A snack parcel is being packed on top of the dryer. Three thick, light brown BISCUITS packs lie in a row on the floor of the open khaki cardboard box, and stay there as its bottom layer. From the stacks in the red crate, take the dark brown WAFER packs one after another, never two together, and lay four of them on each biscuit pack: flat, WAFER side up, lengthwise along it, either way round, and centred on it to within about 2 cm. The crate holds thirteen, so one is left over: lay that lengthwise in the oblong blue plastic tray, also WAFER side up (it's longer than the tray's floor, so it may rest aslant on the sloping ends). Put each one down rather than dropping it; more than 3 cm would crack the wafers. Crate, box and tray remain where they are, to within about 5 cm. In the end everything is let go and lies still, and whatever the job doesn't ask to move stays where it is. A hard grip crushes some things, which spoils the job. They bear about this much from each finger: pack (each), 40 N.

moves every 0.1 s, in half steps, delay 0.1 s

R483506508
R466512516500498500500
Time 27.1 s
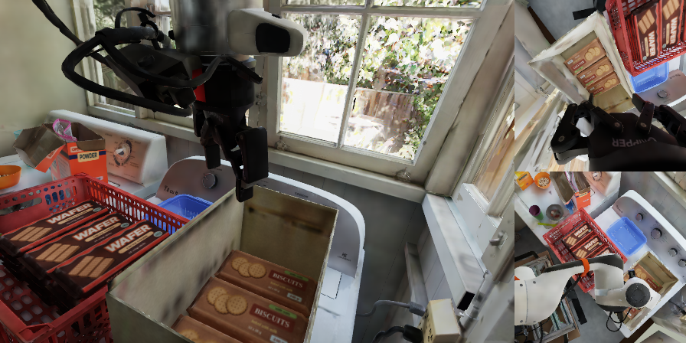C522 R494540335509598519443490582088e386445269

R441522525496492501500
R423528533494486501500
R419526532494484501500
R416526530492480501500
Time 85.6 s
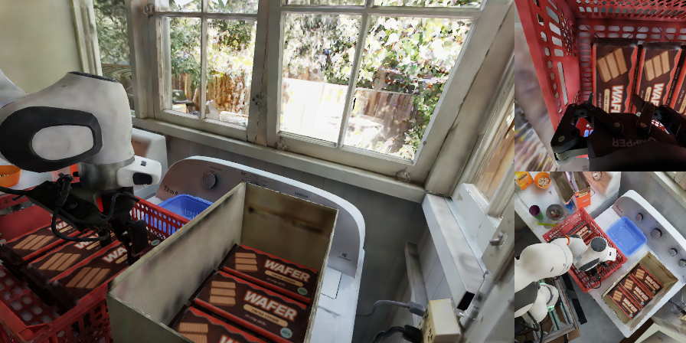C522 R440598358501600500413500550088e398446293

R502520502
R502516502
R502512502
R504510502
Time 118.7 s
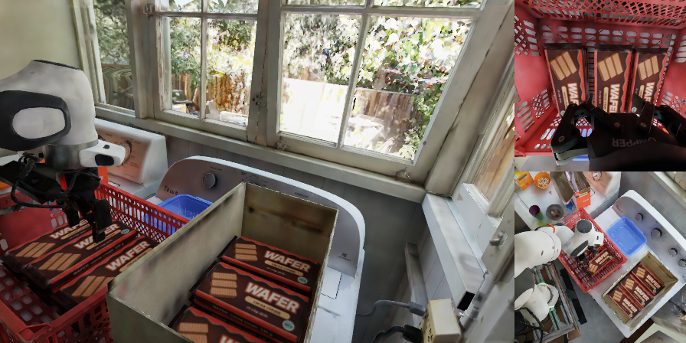C522 R416596370499600500412499547088e392446294

R507512511
R507514511
R509516511
R509518511
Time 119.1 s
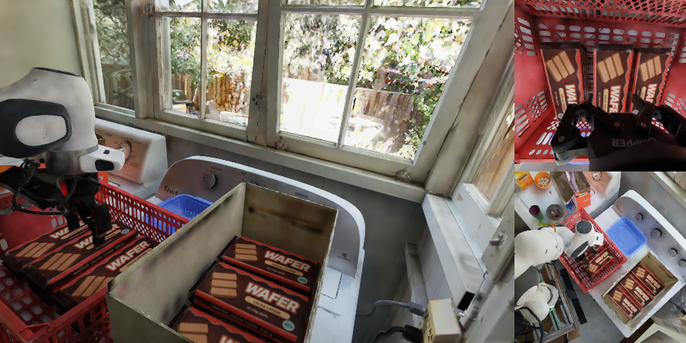C522 R416599370499600500412499547088e394447297

R509514511
R509508511
R509502511
R508498513
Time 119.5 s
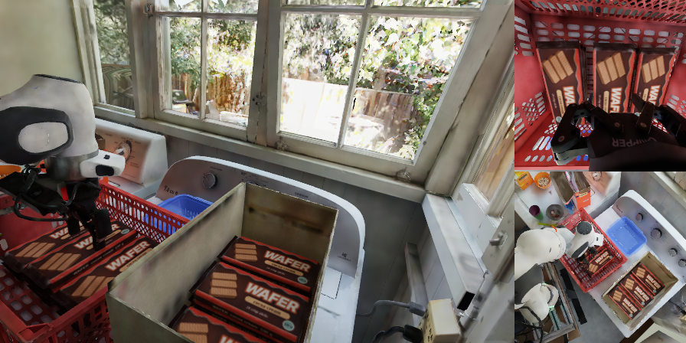C522 R416601370499600500412499547088e395447299

R508496513
R509496511
R507498509
R506500503
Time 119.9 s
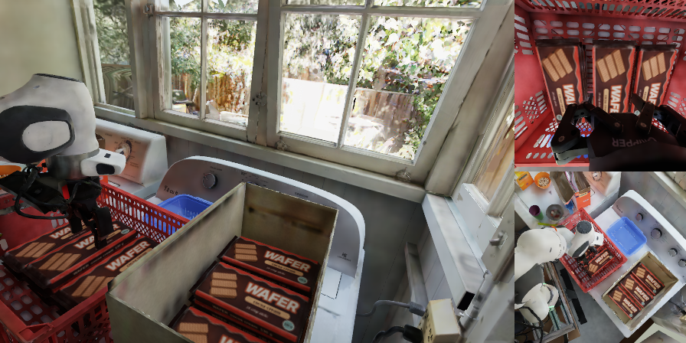C522 R416601371500600501412500548088e396447299

hold
hold
R499500496
R498498498
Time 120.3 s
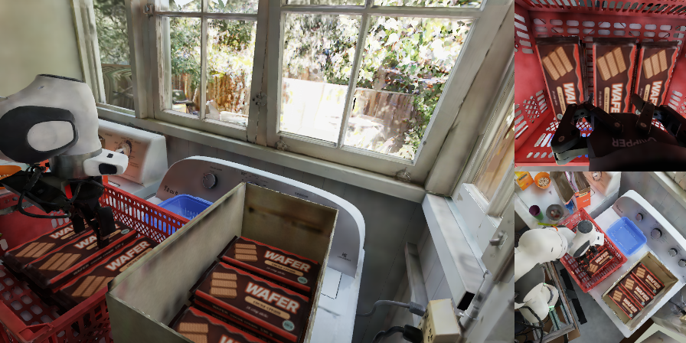C522 R417601371500600500413500549088e396448300

hold
hold
hold
hold
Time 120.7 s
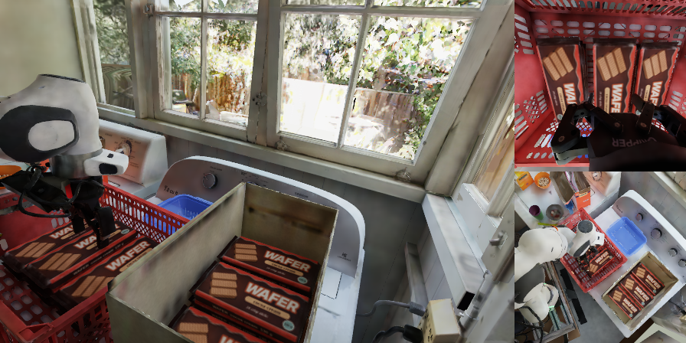C522 R417601371500600499413500549088e396448300

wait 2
R498504500500496500500
R498510500
R498518502
R498526502
R498530502
R499530506
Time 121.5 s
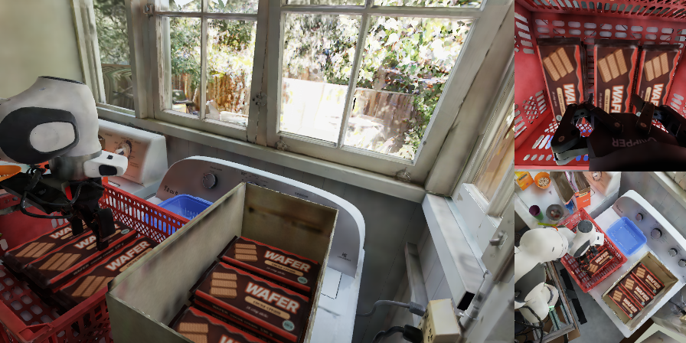C522 R417602370500600498412501547088e397448301

R499526508
R501520508
R501514508
R501510508
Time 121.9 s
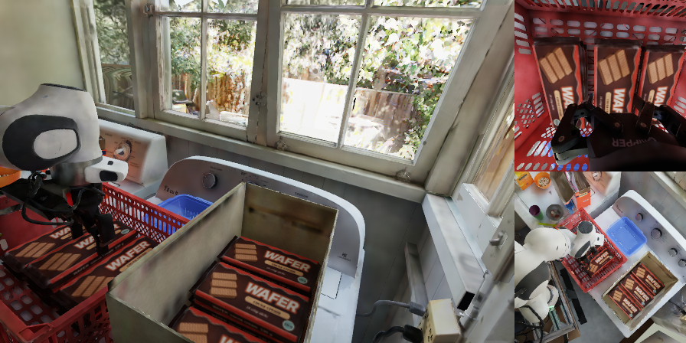C522 R417605370500600498412501547088e398449303

R499510508
R499508510
R499510506
R499508506
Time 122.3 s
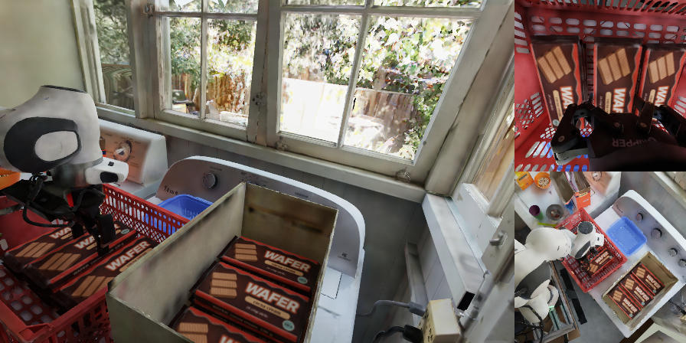C522 R417606370500600498412501547088e399449304

R500506504504500500460
R499504506504500500460
R500486504502500500460
R498468502502500500460
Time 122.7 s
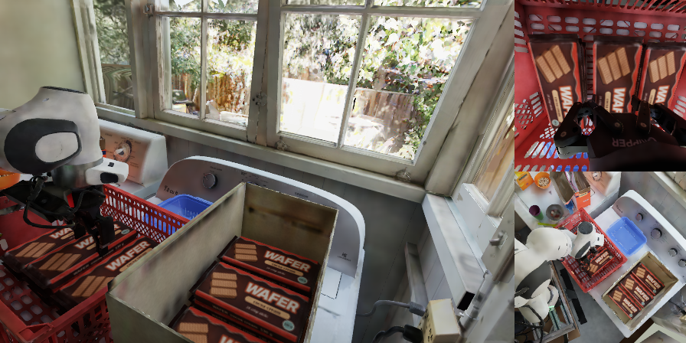C522 R417606371500600499412501547076e399449304

R500428500502500500460
R500390498502500500460
R507352491500504500490
R512330481502508500490
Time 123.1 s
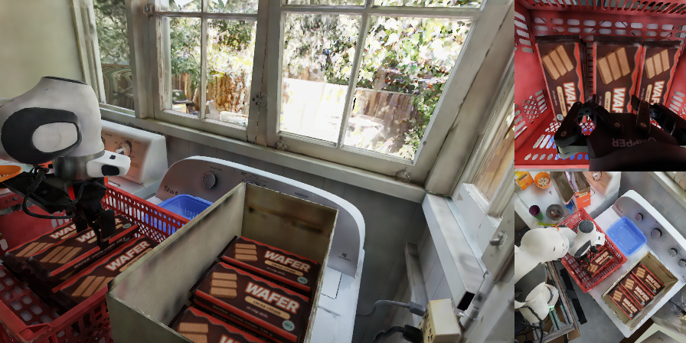C522 R418600372500600499413500549075e396448299

R524330469502522500490
R533340458502534500490
R549360444500544500490
R562376437500552500490
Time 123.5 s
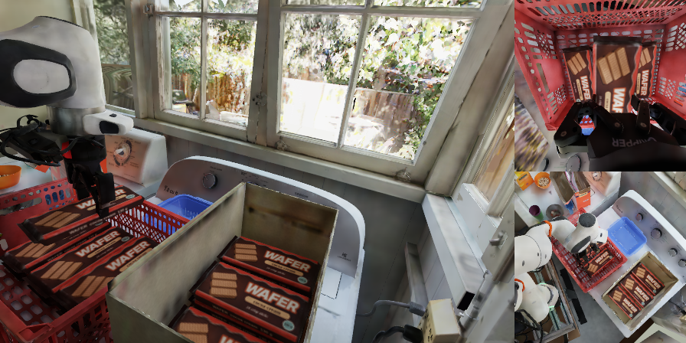C522 R423577370501600499419501559075e385444281

R573396432500554500490
R579408431500556500490
R579426433500552500490
R574440437500548500490
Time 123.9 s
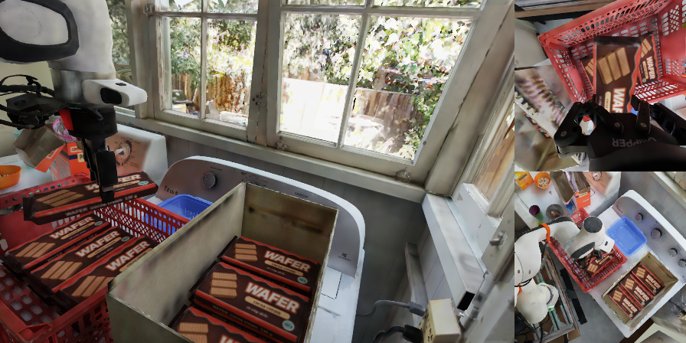C522 R435563361501600499438502578075e378445270

R565452444498540500490
R565462444498538500490
R567466444496538500490
R565468446496534501490
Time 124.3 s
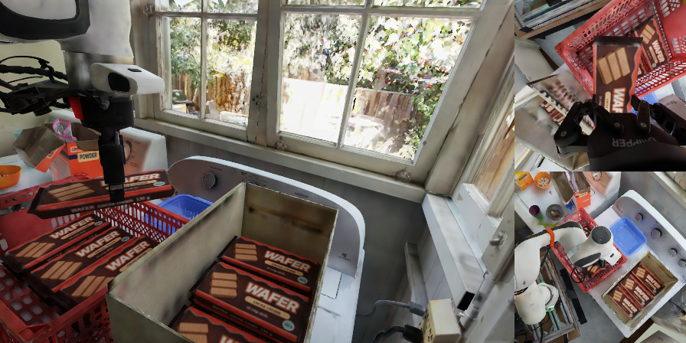C522 R446557353501600499456502590075e375446267

R569472444496536501490
R571474444498538502490
R569478448496536501490
R571484448496536501490
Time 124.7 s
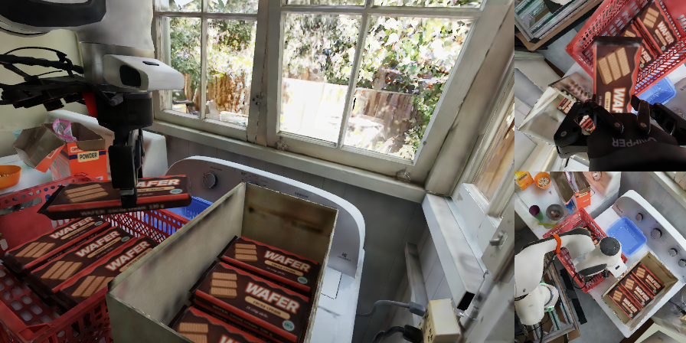C522 R456554345501600498474502596075e375446268

R573488448496536501490
R570490452496534501490
R573492448496536503490
R577494449496538503490
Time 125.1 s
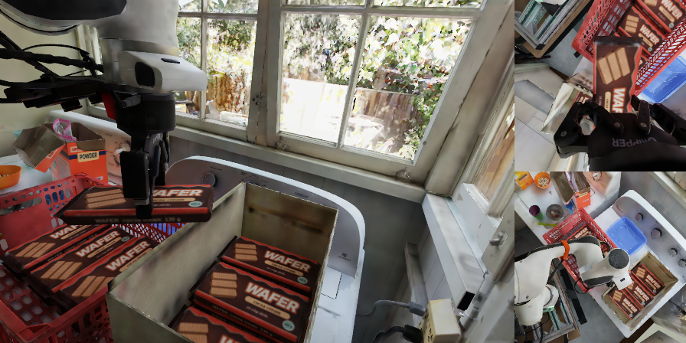C522 R467553337502600498492502600075e377445270

R572494452496536503490
R575496451496536503490
R577496451496536503490
R572496452496534503490
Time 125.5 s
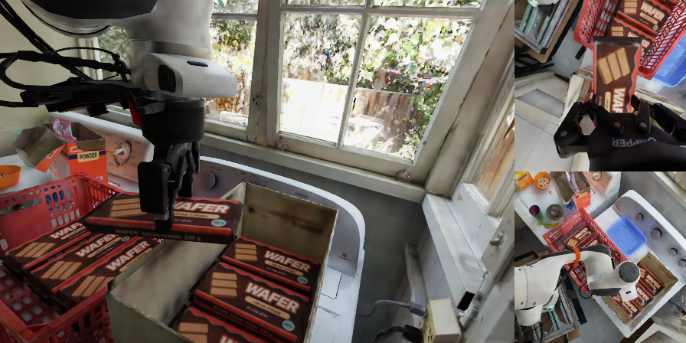C522 R478553330501600497510503599075e381444273

R575496451498534504490
R574496453498534504490
R570496454498532504490
R553496466496524503490
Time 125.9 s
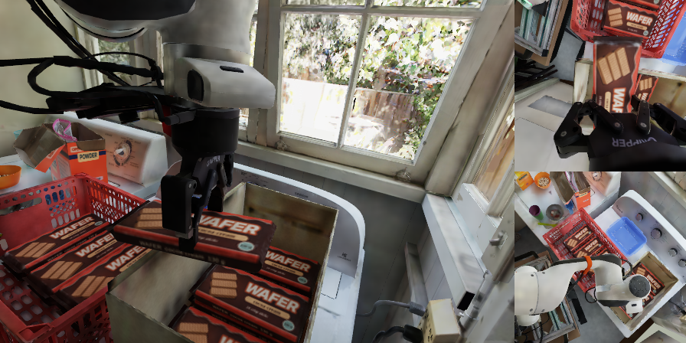C522 R489553322500600497528503596075e387444276

R544498473495516505490
R537498478497512506490
R533498480498508504490
R528498481498506504490
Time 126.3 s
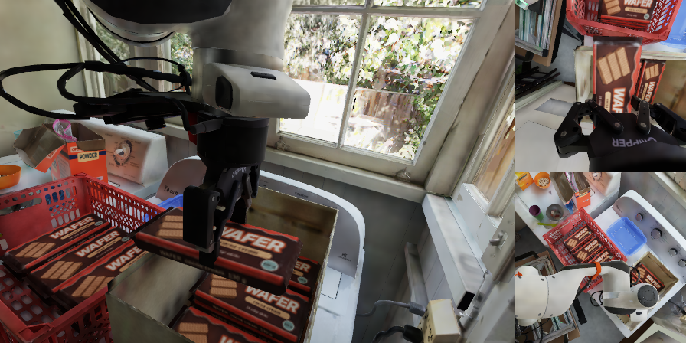C522 R496553318500600496537504593075e392444278

R524496483498506504490
R518496488
R513500490
R509506491
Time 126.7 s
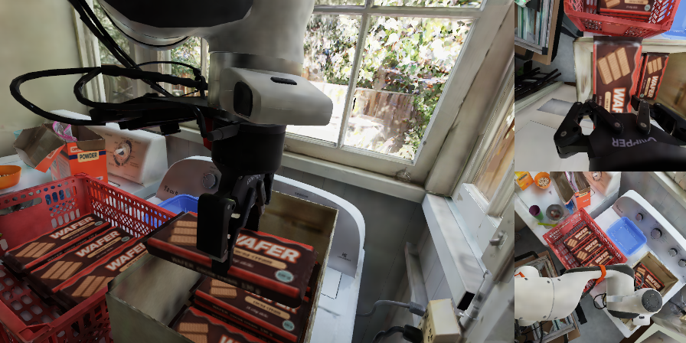C522 R500554316499600495539505592075e395444279

R507510493
R507510493
R507506495
R506500497
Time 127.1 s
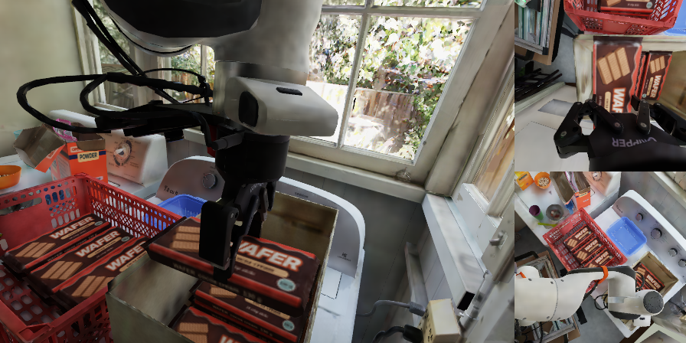C522 R500556315498600495540506592075e397445280

R506498499
R506496499
R506496499
R506496499
R506496501
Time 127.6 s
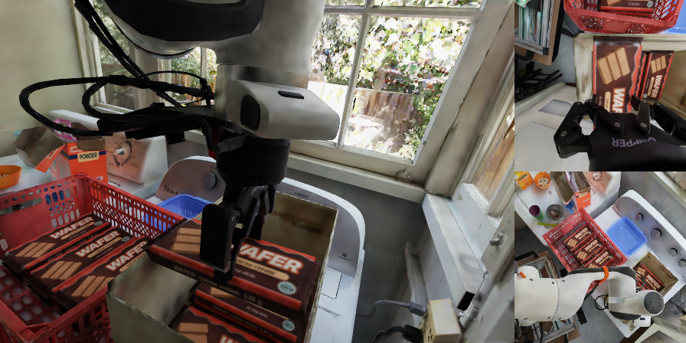C522 R501556314498600495540506591075e397445280

R504498500
hold
hold
hold
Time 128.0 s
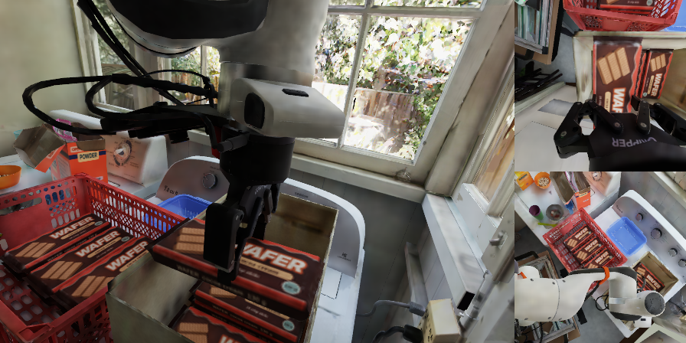C522 R502556314498600495540506591075e398445280

hold
hold
hold
hold
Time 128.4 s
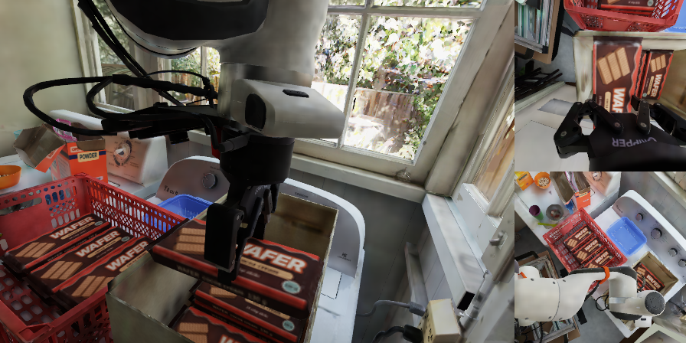C522 R502556314498600494539506592075e398445281

R498512502
R498526504
R501556504
R505580505
R503576504
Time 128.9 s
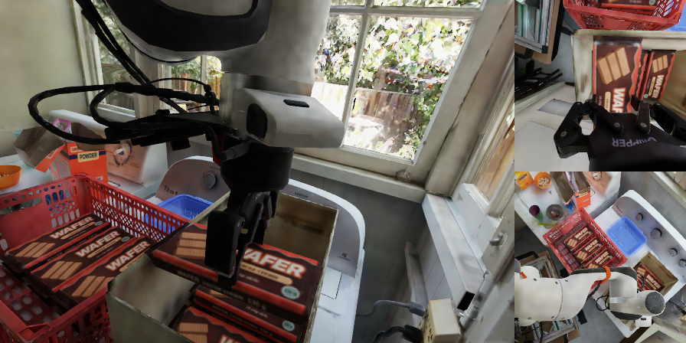C522 R502559314497600494539507592075e400445282

R501584504
R500588504
R498582504
R494588499
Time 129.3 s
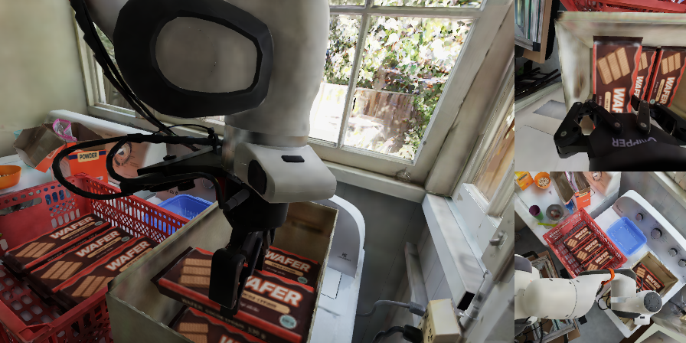C522 R503571315497600493539507592075e406447285

R493592495
R493584493
R489584493
R487582490
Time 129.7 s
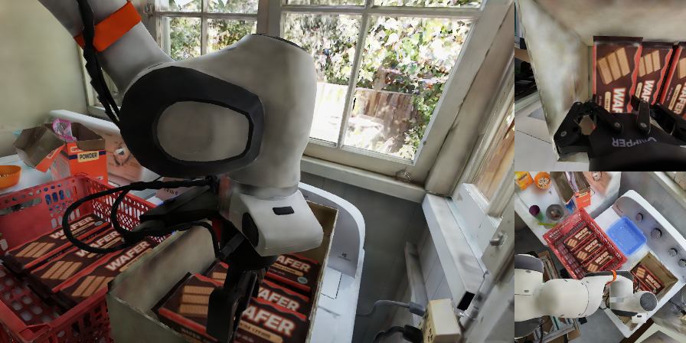C522 R502584314497600493538508592075e413449288

R487572492
R487560494
R488542497
R490526497
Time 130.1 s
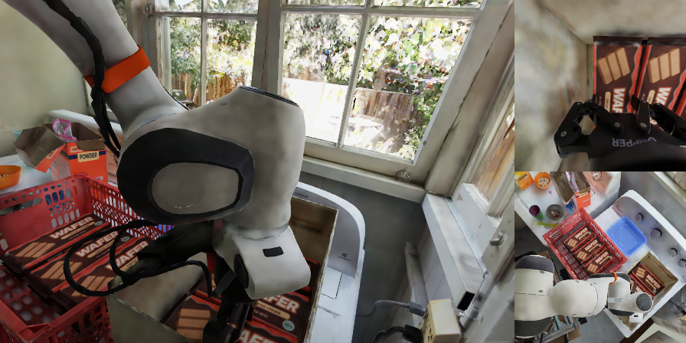C522 R501594313497600493538508592075e418451290

R492514499
R492508499
R492508499
R492508499
R492510499
R490510499
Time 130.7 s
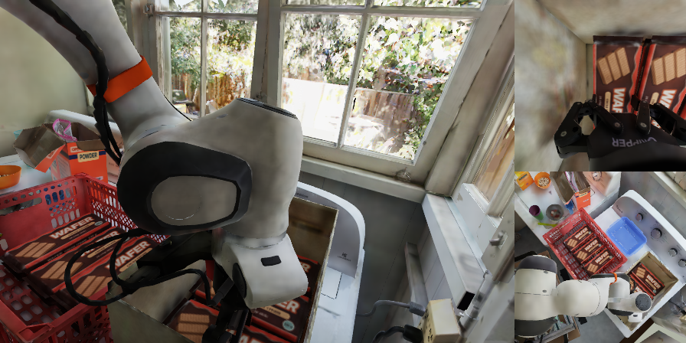C522 R501596313497600493538507592075e420452291

R490508497504502499514
R491506495502502498513
R490484497502502500513
R492460499500502500507
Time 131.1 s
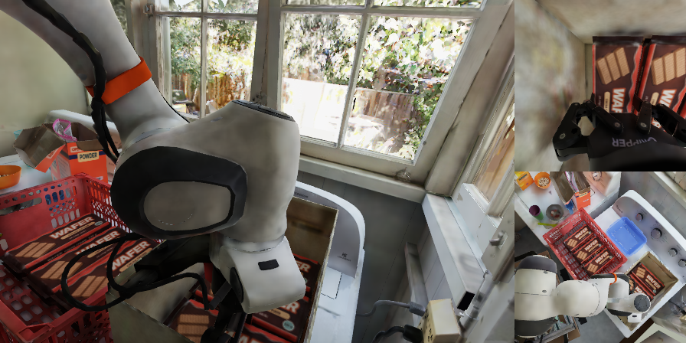C522 R501597313498600495539506592085e419452290

R495412509500498500500
R492372515500494500500
R479342520500476502500
R467328522500462500500
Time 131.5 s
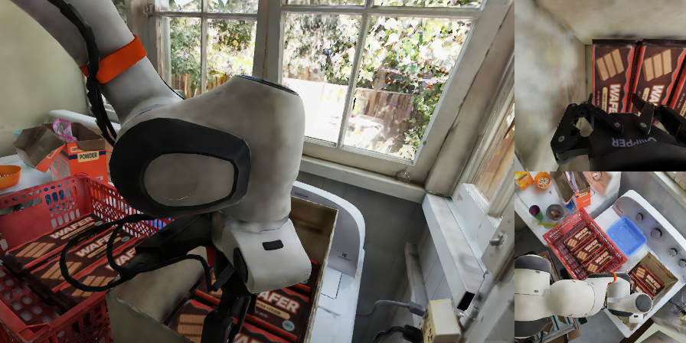C522 R502588315498600496537505593088e414450288

R446338528500452500500
R429352534498446500500
R408376545498444500500
R393398553498442500500
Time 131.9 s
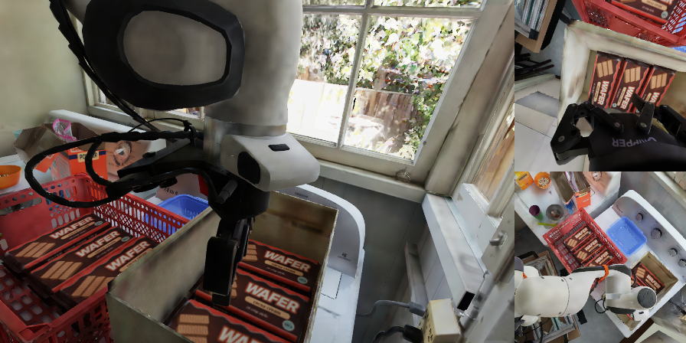C522 R497566321499600498515502599088e399445282

R389428551496448500500
R391450547496454500500
R400466540496458500500
R405478537498460500500
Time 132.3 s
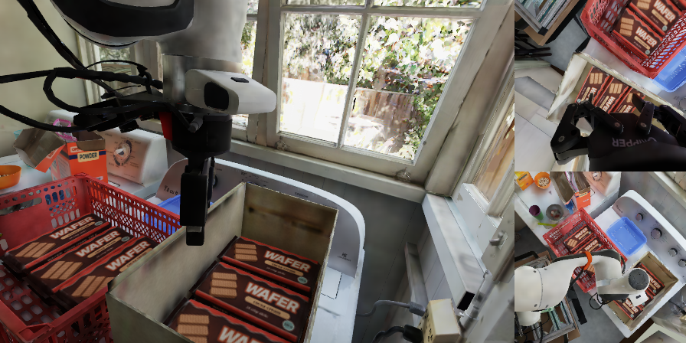C522 R484555331500600498489502599088e387444276

R407486539498460500500
R409490539498462500500
R406496543498462502500
R406502545500462502500
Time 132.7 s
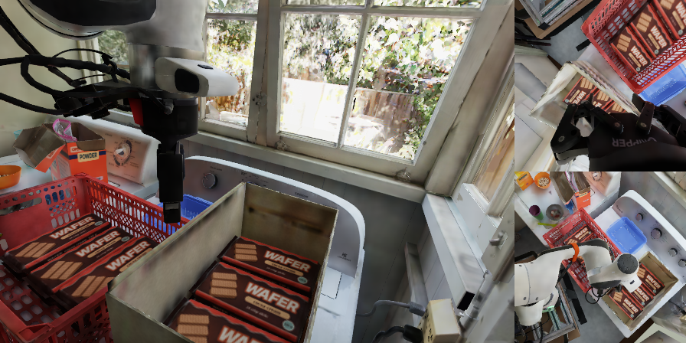C522 R472553339501600498469503595088e381444273

R408506543500464502500
R410518541502464502500
R414528542502464500500
R420536543502464500500
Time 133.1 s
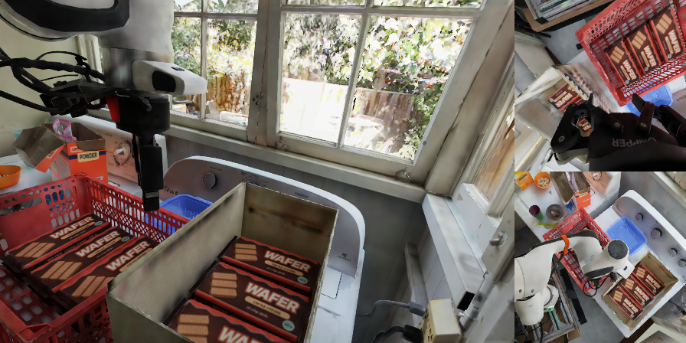C522 R460556346500600497452503587088e379445271

R429550540502462500500
R435560536504462500500
R443568535504462500500
R452578530502464500500
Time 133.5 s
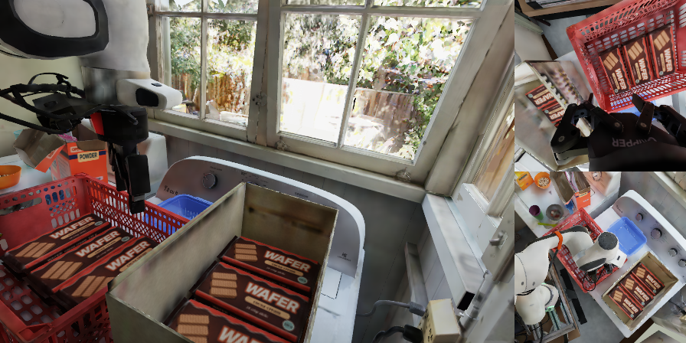C522 R450563352501600498435502576088e380445271

R458586527502464500500
R465590524502464502500
R471594521500464502500
R478596517500464502500
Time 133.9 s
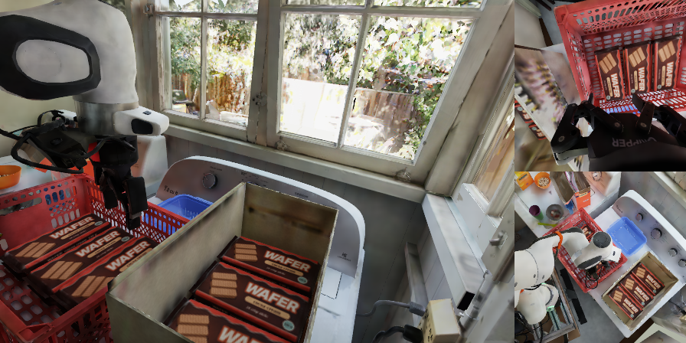C522 R444575356501600500422501563088e385444276

R482594516500466502500
R487572510500474502500
R491564509500482502500
R495554507500488500500
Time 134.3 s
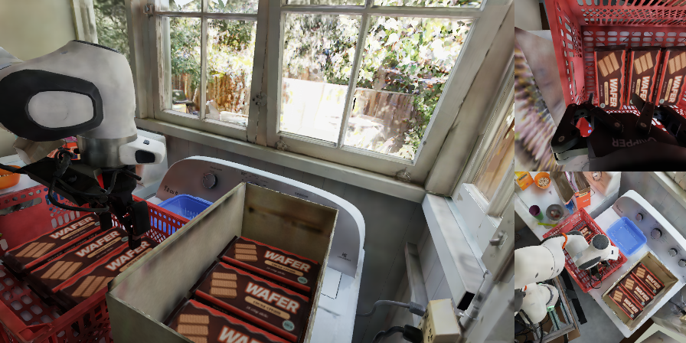C522 R441588357500600500414500550088e392445285

R495548505500492500500
R496542503
R496536503
R498524504
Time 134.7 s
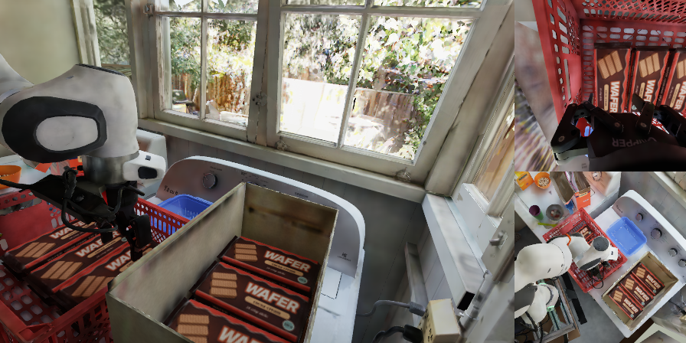C522 R441595358499600500412499547088e397446291

R498518504
R500516504
R500516504
R500518504
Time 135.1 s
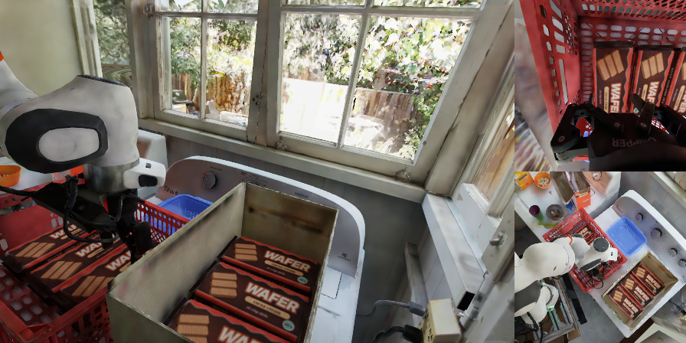C522 R441599358499600500412499547088e399447294

R500518502
R500514502
R500508502
R501504504
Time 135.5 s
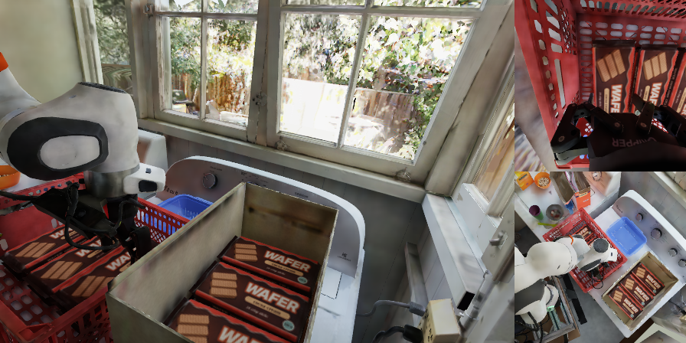C522 R441601358499600500412499547088e401447296

R501500504
R501498504
R501498504
hold
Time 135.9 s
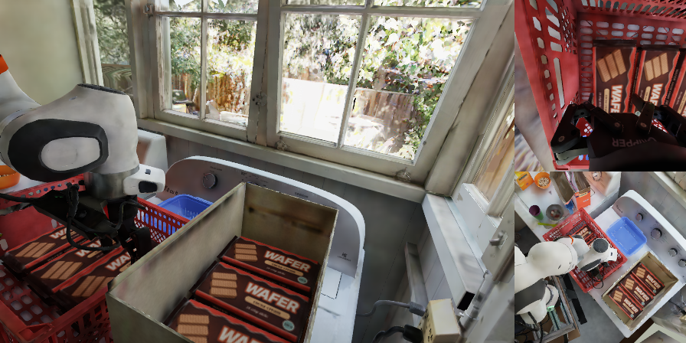C522 R441602358499600500411499546088e401448297

hold
hold
hold
hold
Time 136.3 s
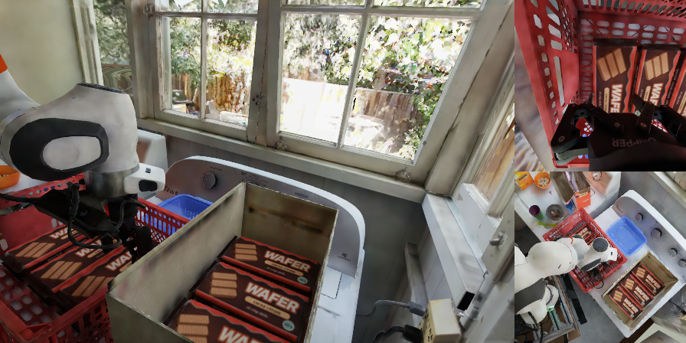C522 R441601358500600500411500546088e401448297

hold
hold
hold
R500506500500496500500
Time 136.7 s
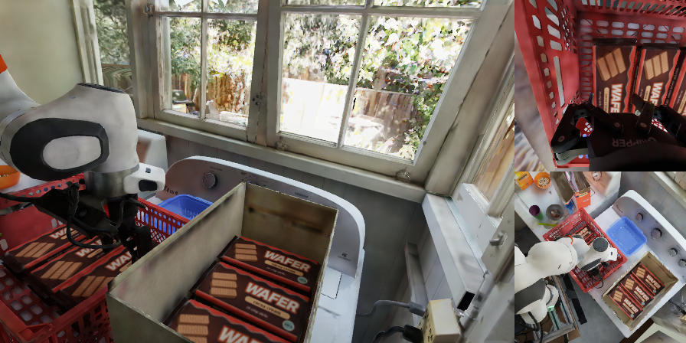C522 R441601358500600500411500546088e401448297

R500512500
R502520500
R502524502
R502526500
R502524502
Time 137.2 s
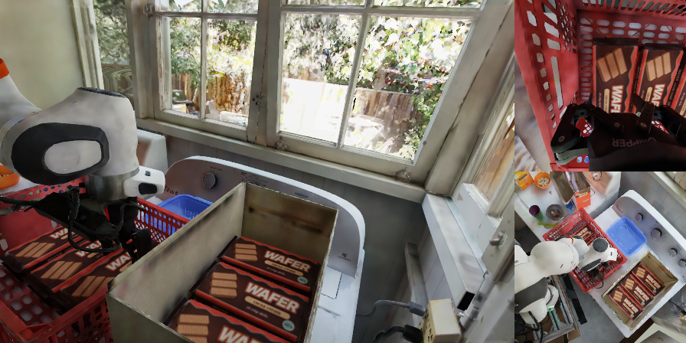C522 R441603358500600499411500546088e402448298

R502518500
R502514502
R502508502
R502506502
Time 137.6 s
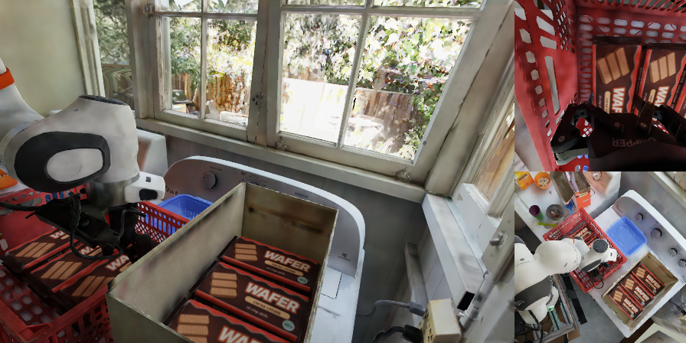C522 R441606358500600499411500545088e404449301

R502504502
R502504502
hold
R502504500
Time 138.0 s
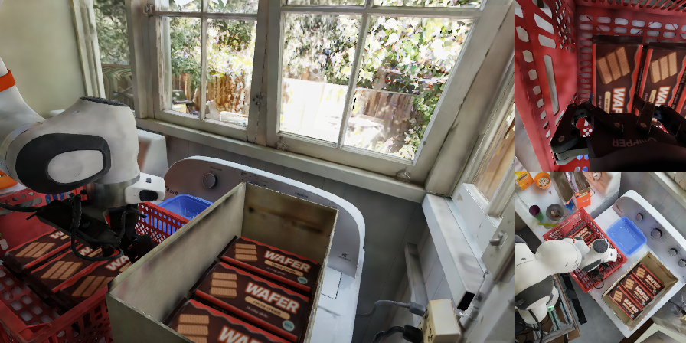C522 R441607358500600499411500545088e404449301

R500502500500498500460
R500500500500498500460
R500482500500498500460
R500464500500500500460
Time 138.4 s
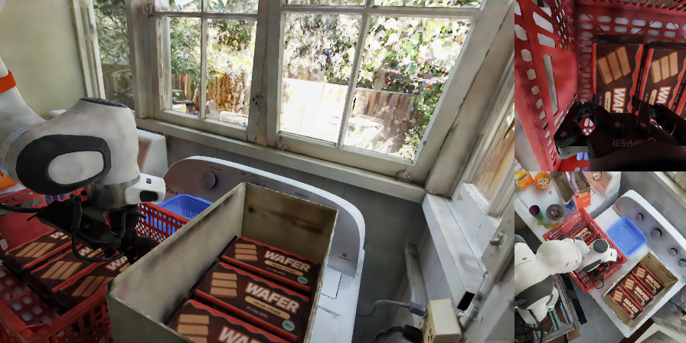C522 R441607358500600499411500545076e404449301

R500424500500500500460
R500386498500500500460
R500350496500508500490
R501328494502516500490
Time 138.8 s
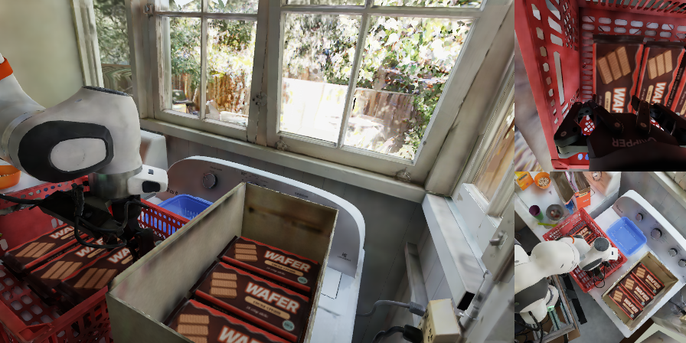C522 R442600359500600499411501545076e401448296

R501330490502532500490
R504340486504544502490
R512356485502552502490
R522368485502554502490
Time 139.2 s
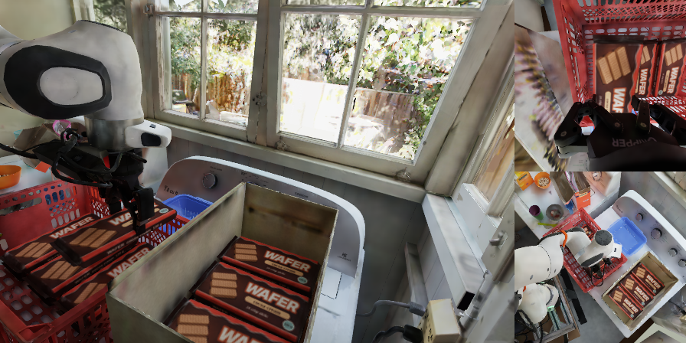C522 R445578360501600499418502558075e389444281

R536378486501556504490
R546386489501556504490
R558398491501556504490
R567406492501556506490
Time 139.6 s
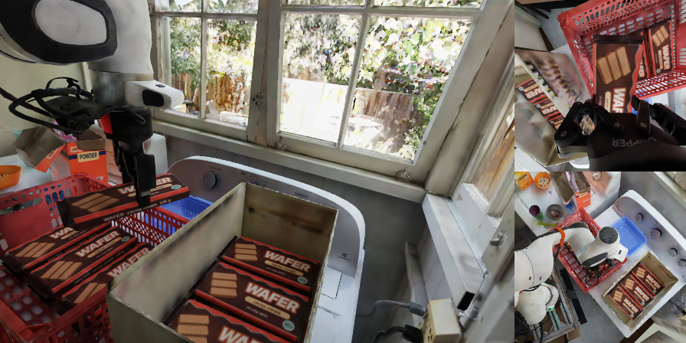C522 R452561358502600500437502578075e383444274

R575426493501554506490
R579440494501552506490
R565462498499540506490
R566476502499540508490
